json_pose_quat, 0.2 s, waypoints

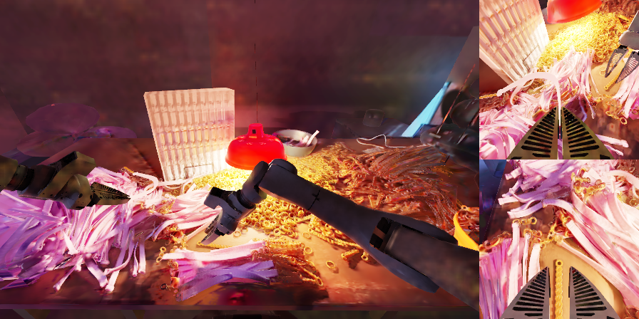R 333 140 47, 9 56 -82, 99 -16 1, 36. L 359 398 198, 54 -43 -72, -75 -64 -18, 3. Base. Camera -121 25 625, 86 0 -50, 0 -100 0
{"right": {"position": [0.333, 0.140, 0.047], "rotation": [0.192, -0.726, -0.620, -0.229], "gripper": 0.036}, "left": {"position": [0.359, 0.398, 0.198], "rotation": [0.073, 0.829, -0.417, 0.364], "gripper": 0.003}, "base": [0.000, 0.000, 0.000]}

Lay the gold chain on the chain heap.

{"right": {"position": [0.333, 0.140, 0.035], "rotation": [0.190, -0.724, -0.623, -0.227], "gripper": 0.031}, "left": {"rotation": [0.068, 0.829, -0.415, 0.369], "gripper": 0.000}, "base": [0.000, -0.001, 0.000]}
